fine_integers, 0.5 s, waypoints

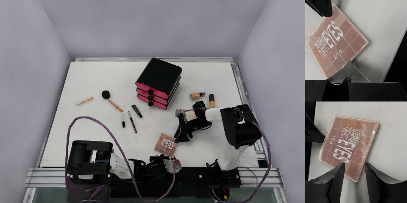R 191 -113 26, -21 89 -41, 87 -2 -50, 31. L 96 -46 19, 57 -64 -51, -81 -35 -47, 0. Camera -147 7 965, 51 0 -86, 0 -100 0
19094,-11318,2605,-16546,-11656,-4854,3142,9621,-4617,1858,19922,-17160,14765,0

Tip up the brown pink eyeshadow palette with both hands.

18093,-10320,4805,-16010,-10986,-4328,3062,9420,-3418,257,20210,-17913,14080,30
